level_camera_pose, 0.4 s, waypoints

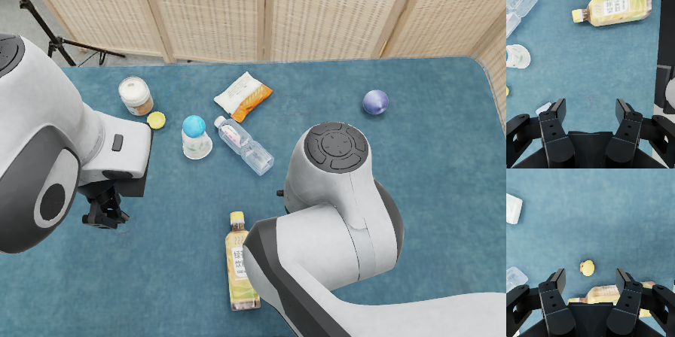R 89 683 171, 0 100 0, 0 0 -100, 60. L -205 558 181, 2 100 -2, -4 -2 -100, 60. Camera 836, 0 93 38, 100 0 0
R522671293500600500500500400060 L449639295502600498496498400060

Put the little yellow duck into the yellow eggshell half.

R549644289500600500490500400060 L482659295501600499501499400059
